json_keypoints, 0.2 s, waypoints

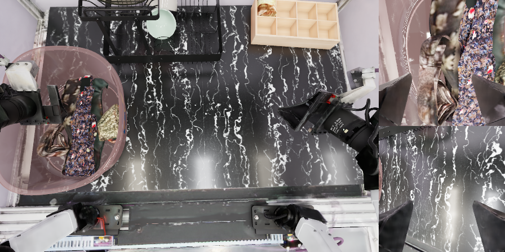R 299 -270 207, 72 42 -56, 12 -86 -49, 87. L 311 411 118, 47 4 -88, 2 -100 -4, 87. Camera 155 8 718, 19 -2 -98, 0 -100 2
{"right": {"points": [212.6, -319.8, 273.9, 292.4, -223.7, 233.0, 304.8, -316.2, 180.3]}, "left": {"points": [254.3, 405.8, 223.3, 312.3, 357.9, 115.7, 309.8, 464.4, 119.8]}}

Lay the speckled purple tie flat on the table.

{"right": {"points": [212.6, -319.8, 274.0, 292.4, -223.6, 233.1, 304.8, -316.2, 180.4]}, "left": {"points": [302.5, 390.7, 197.9, 372.9, 324.9, 108.5, 373.6, 431.2, 95.0]}}
